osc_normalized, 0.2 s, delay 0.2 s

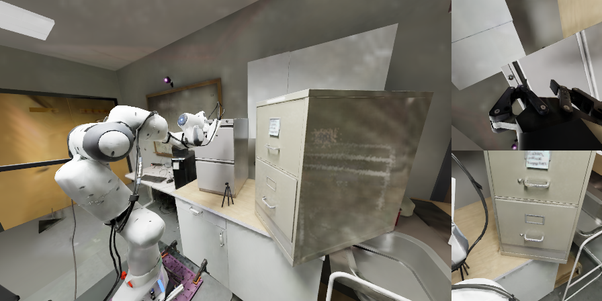R 624 40 599, 97 5 -26, -26 39 -88, 59. Camera -182 -539 686, 82 53 -23, 53 -84 -4

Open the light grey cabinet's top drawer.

[-0.008, 0.082, 0.085, -0.143, -0.101, 0.051, -0.44]
